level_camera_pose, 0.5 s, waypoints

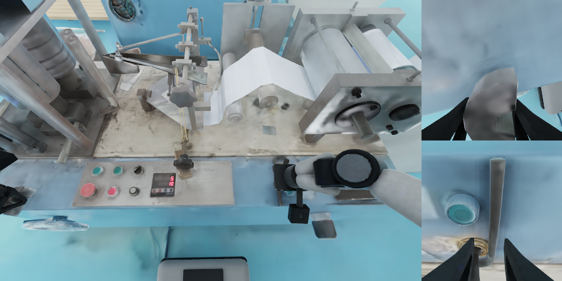R 218 530 171, 1 97 24, -100 1 3, 30. L -534 510 108, 4 99 12, 96 -1 -26, 42. Camera 561, 0 87 50, 100 0 0
R554633293501597524400501503030 L367628277504599512596499474042

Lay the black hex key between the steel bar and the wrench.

R554636294501597524400500503031 L367628277504599512596499473000
